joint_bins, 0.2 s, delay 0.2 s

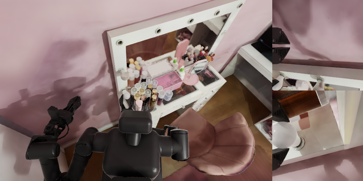R joints -24 -16 81 -91 156 29 75, 445 75 129, 99 7 13, -11 95 30, 61. L joints 38 20 110 -159 99 68 -22, 267 356 378, 94 -22 -27, -23 -97 -1, 7. Camera -169 -7 1225, 52 0 -85, 4 -100 2

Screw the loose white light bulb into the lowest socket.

135 134 121 120 100 149 118 133 128 128 128 128 128 128 128 17
